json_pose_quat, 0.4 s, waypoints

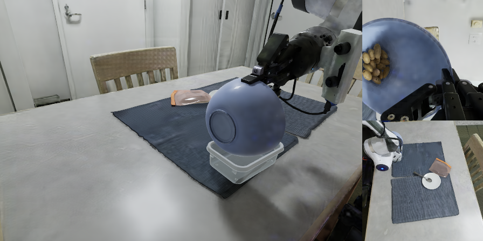R 393 177 198, 3 98 -20, 1 20 98, 5. Camera 186 514 314, 67 -59 -46, -64 -77 5
{"arm": {"position": [0.393, 0.177, 0.198], "rotation": [0.009, 0.016, 0.775, 0.632], "gripper": 0.005}}

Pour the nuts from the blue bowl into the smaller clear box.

{"arm": {"position": [0.396, 0.145, 0.193], "rotation": [-0.002, 0.002, 0.689, 0.725], "gripper": 0.000}}
